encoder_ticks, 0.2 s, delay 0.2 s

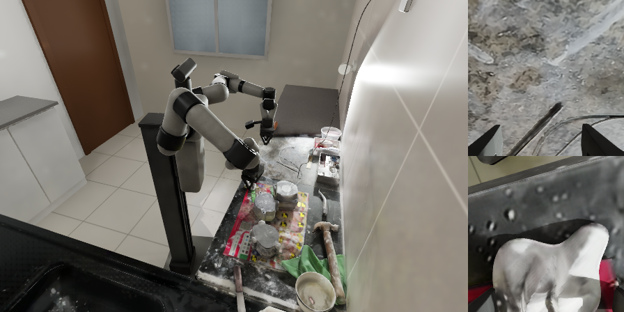R joints -67 26 -99 -116 -25 29 -64, 307 27 14, -1 -3 -100, 47 88 -4, 60. L joints -14 84 -7 -136 -15 -57 -85, 365 221 146, 0 -1 -100, 0 100 -1, 42. Torso joints 680. Base. Camera 311 -889 803, -8 82 -56, 99 10 0
1289,2342,917,725,1764,2374,1322,60,1889,3005,1971,497,1877,1403,1084,42,680,0,0,2048

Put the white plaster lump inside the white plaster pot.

1294,2341,912,730,1764,2368,1327,49,1889,3005,1971,497,1877,1403,1084,42,680,0,0,2048
